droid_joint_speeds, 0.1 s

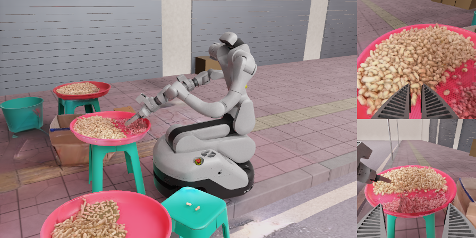R joints -143 3 8 -167 4 -24 8, 359 -247 622, 93 3 -35, 4 -100 1, 119. L joints 44 10 37 -105 -51 63 37, 640 -87 532, 71 -34 -61, -43 -90 0, 21. Camera 956 1752 1231, -32 -88 -34, -94 34 0

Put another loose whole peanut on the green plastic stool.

[0.00, 0.00, 0.00, 0.00, 0.00, 0.00, 0.00, 0.01, -0.03, -0.06, 0.02, 0.08, 0.02, -0.03, 0.03, 0.82]
